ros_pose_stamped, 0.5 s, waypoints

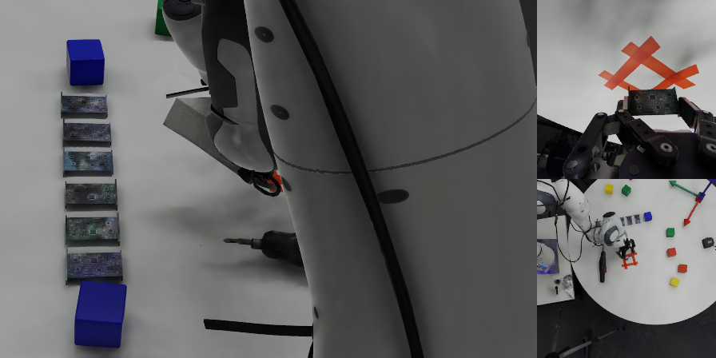R 568 -88 46, 26 -52 -81, 80 59 -12, 64. Camera -121 205 701, 65 -27 -71, -19 -96 20
pose: {position: {x: 0.5679, y: -0.0884, z: 0.0456}, orientation: {x: 0.415, y: 0.857, z: -0.185, w: 0.242}}
gripper: {position: 0.0638}

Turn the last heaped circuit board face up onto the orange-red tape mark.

pose: {position: {x: 0.5592, y: -0.0883, z: 0.0627}, orientation: {x: 0.315, y: 0.937, z: -0.132, w: 0.070}}
gripper: {position: 0.0244}
